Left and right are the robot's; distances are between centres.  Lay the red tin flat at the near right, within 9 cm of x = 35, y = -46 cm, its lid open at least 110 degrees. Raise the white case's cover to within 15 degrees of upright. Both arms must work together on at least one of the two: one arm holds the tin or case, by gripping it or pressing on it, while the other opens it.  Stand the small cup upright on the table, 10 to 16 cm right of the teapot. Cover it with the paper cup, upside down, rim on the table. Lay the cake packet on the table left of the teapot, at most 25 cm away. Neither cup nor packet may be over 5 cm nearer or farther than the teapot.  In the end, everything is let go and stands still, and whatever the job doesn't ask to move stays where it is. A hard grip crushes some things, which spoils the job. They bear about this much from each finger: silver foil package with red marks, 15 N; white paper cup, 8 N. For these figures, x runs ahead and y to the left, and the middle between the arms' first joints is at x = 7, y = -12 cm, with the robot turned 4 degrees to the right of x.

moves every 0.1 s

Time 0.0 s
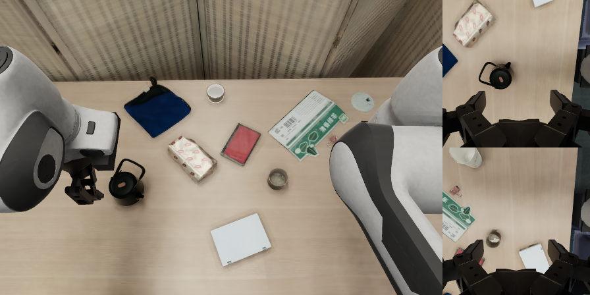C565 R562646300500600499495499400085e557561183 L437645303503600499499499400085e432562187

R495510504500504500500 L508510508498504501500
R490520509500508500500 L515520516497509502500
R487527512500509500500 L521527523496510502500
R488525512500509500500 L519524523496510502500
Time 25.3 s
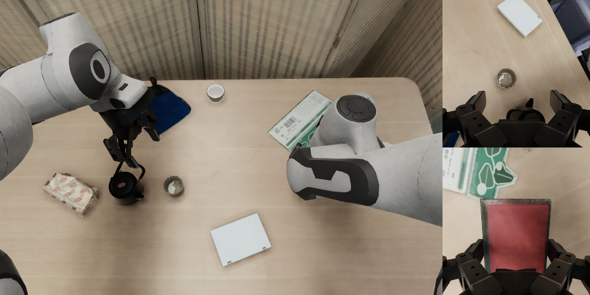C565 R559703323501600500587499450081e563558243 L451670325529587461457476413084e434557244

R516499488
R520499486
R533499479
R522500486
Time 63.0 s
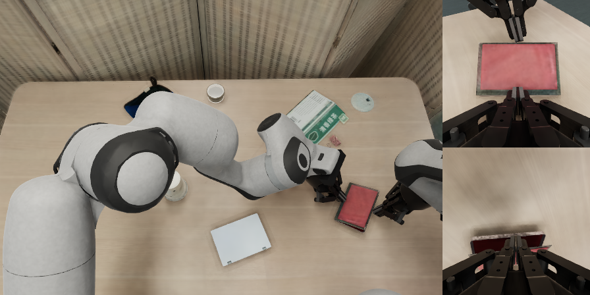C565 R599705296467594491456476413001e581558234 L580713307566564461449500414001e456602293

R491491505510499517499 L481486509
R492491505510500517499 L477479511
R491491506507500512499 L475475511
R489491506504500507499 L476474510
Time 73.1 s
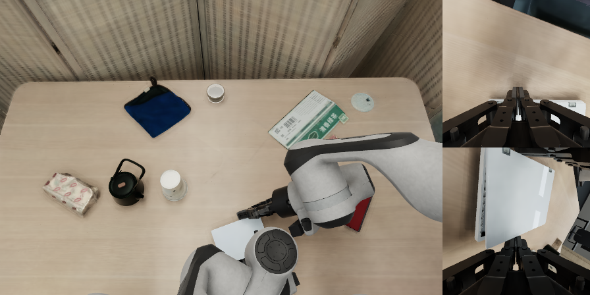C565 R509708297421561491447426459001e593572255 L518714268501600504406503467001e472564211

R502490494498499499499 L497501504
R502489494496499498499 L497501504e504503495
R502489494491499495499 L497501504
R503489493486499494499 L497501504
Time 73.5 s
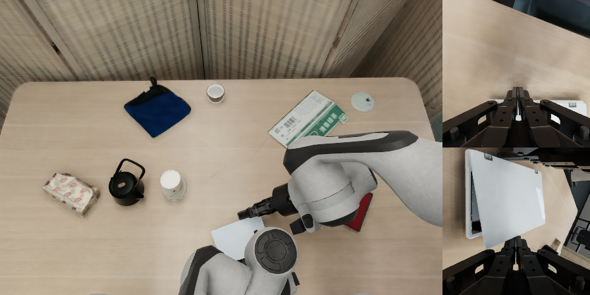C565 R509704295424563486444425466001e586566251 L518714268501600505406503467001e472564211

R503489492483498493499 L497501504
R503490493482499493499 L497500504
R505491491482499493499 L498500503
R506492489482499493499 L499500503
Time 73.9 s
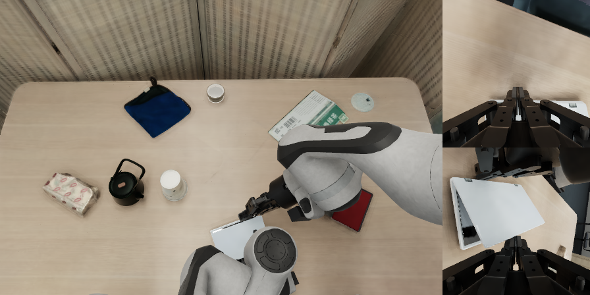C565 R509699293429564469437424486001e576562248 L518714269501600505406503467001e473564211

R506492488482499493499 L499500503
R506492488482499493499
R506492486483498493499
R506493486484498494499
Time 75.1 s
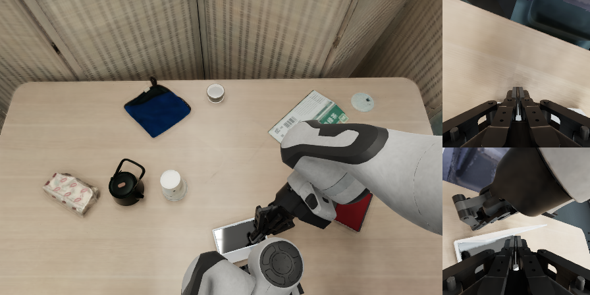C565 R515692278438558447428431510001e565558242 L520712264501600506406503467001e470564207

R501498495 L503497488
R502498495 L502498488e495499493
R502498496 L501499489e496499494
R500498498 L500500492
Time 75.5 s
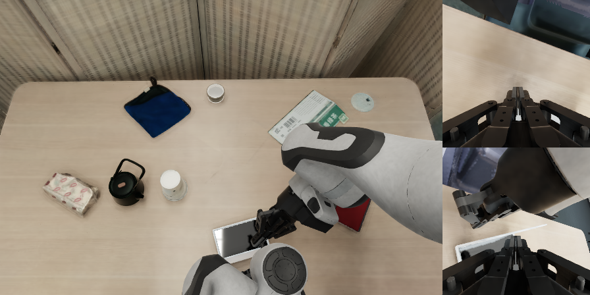C565 R516692276438558447428431510001e562557240 L521711262501600506406503467001e469563206

R499499500 L500500495
L500501496
L500501495
L500501494
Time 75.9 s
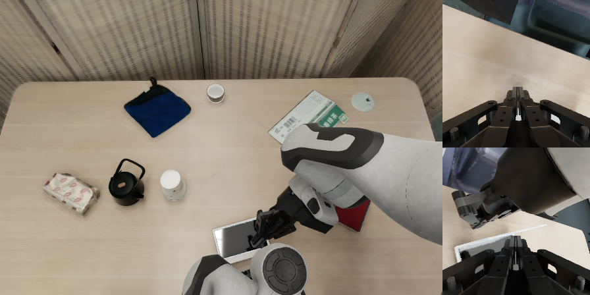C565 R516692276438558447428431510001e561557240 L520711262501600506406503467001e469563205

L500501495
L500501497
hold
hold
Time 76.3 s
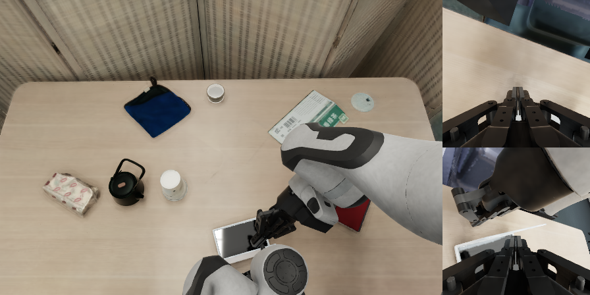C565 R516692276438558447428431510001e562557240 L520711261501600505406503467001e468563205

hold
hold
R499495508 L501490492
R498490516 L501481485
R499486521 L498475482498500503499
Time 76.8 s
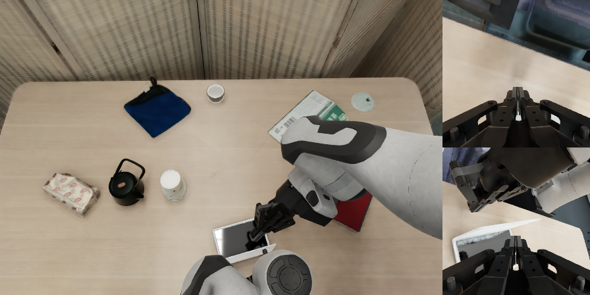C565 R515689281438558448428431510001e562557241 L521707257501600504406502467001e463561203

R501486518 L493477486497500505499
R504487516 L490475493497500507499
R506486516 L489474493497500508499
R509485515500500500540 L485474493496500510499
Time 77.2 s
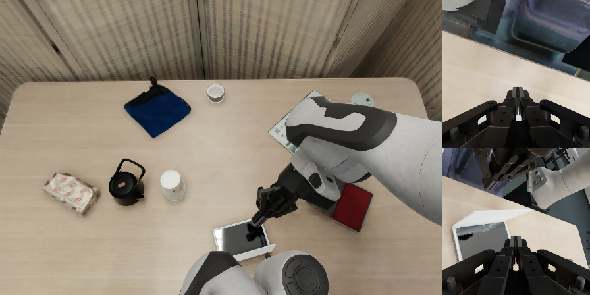C565 R517684288437558448428431510003e563557241 L516697253490599499406490467001e454562193

R511485514500500500540 L486474494496500510499
R512485513500500500540 L486475494496500509540
R512485513500499500540 L486475494496500509540
R513485513500499500540 L486474493496500509540
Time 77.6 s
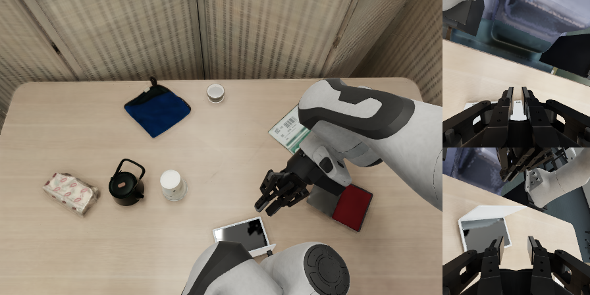C565 R521677294437558448428431510038e563557240 L510687250476597493409475468016e450564186

R513485514500500500540 L486474494496500509540
R507491508500500500540 L493484496498500505540
R502497501500500500533 L499494498499500501540
R499502497500500500524 L501500500500500499540
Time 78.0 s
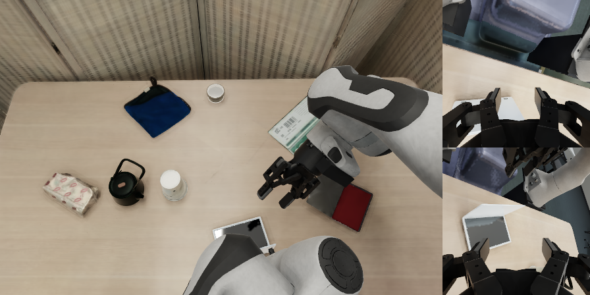C565 R524674296437557447428431510075e564557240 L507682249469595491411468468050e449565184

R499501499500500500515 L501500499500500499539
R500500501500500500506 L502500499500501499531
L502500499500501499523
L501500500500500500515
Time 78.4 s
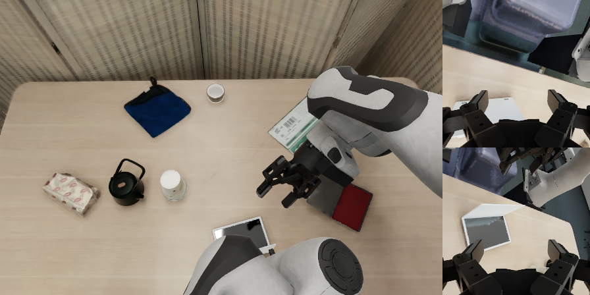C565 R524674296437557448429431510085e564557240 L507682249470595491410468469082e449565184

L500500500500500500506
hold
hold
hold
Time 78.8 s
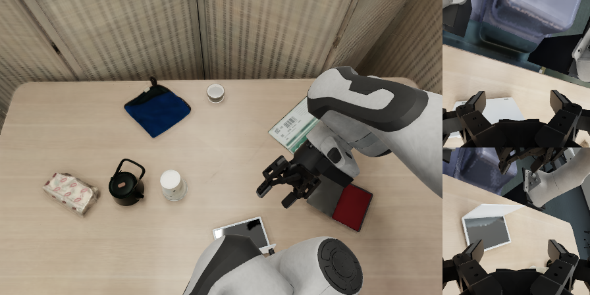C565 R524674296437557447429431510085e564557240 L507682249470595491410468469085e449565184

hold
hold
hold
hold
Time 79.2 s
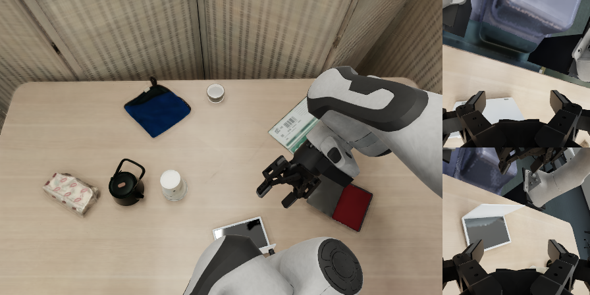C565 R524674296437557447429431510085e564557240 L507682249470595491410468469085e449565184

hold
hold
hold
hold
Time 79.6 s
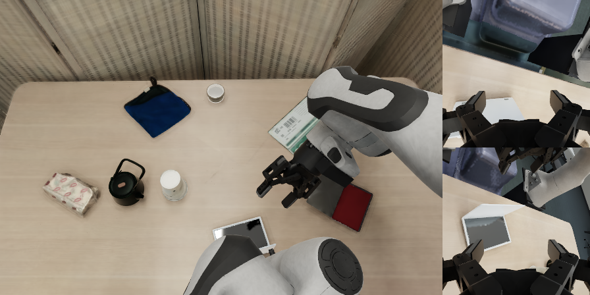C565 R524674296437557447429431510085e564557240 L507682249470595491410468469085e449565184

done
